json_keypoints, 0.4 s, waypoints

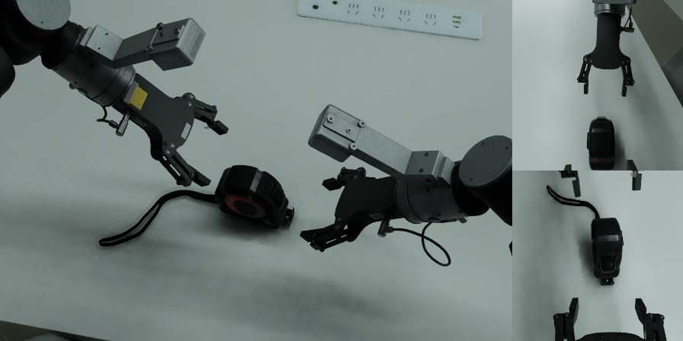R 493 -31 75, 15 63 -77, 97 -23 0, 70. L 526 120 115, -6 -70 -71, -99 11 -3, 70. Camera 107 -17 821, 49 9 -86, 18 -98 0
{"right": {"points": [475.1, -105.9, 167.3, 449.0, -20.5, 75.4, 536.4, -41.1, 75.3]}, "left": {"points": [533.3, 204.0, 200.9, 481.6, 125.0, 114.2, 571.0, 115.2, 116.6]}}

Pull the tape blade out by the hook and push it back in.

{"right": {"points": [475.1, -105.7, 167.5, 448.7, -20.2, 75.6, 536.7, -41.1, 75.4]}, "left": {"points": [532.1, 204.3, 200.6, 479.5, 126.0, 113.7, 569.3, 115.8, 115.6]}}
